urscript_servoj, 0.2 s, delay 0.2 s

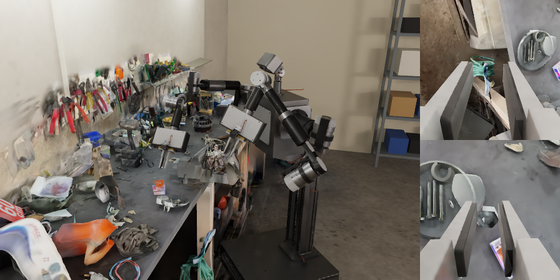R joints 9 106 3 -43 86 60 12, 639 167 151, 42 44 -79, 75 -66 3, 13. L joints -11 43 -40 -100 93 -117 87, 444 428 286, 43 -7 -90, 60 -72 34, 18. Camera 948 1616 805, -32 -88 -34, -94 34 0
servoj([0.1557, 1.8453, 0.0565, -0.7457, 1.5081, 1.0453, 0.2029]) # right
rq_move(213) # right
servoj([-0.1848, 0.7437, -0.7008, -1.7525, 1.6212, -2.0436, 1.5189]) # left
rq_move(198) # left

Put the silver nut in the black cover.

servoj([-0.0719, 1.9790, 0.1541, -0.5887, 1.3045, 0.9902, 0.1404]) # right
rq_move(255) # right
servoj([-0.1792, 0.7436, -0.7011, -1.7562, 1.6214, -2.0386, 1.5142]) # left
rq_move(201) # left
